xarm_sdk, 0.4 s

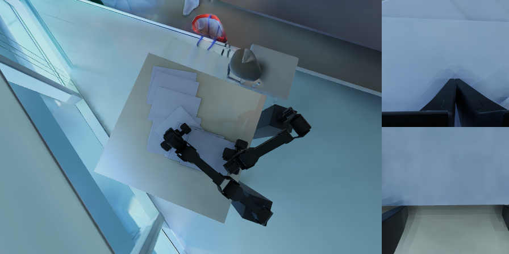R 216 34 13, 0 1 -100, -2 -100 0, 81. L 607 11 19, 54 -43 -73, -50 -86 13, 0. Camera 470 81 1070, 4 -12 -99, -95 -32 0
right.set_servo_cartesian([215.8, 34.0, 12.8, -179.7, 0.2, -1.4])
right.set_gripper_position(801)
left.set_servo_cartesian([606.8, 11.0, 18.5, 169.7, -42.4, -23.2])
left.set_gripper_position(0)

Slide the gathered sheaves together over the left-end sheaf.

right.set_servo_cartesian([259.1, 34.1, 14.8, -180.2, 0.0, -2.0])
right.set_gripper_position(806)
left.set_servo_cartesian([588.3, 10.2, 17.6, 171.7, -37.7, -25.8])
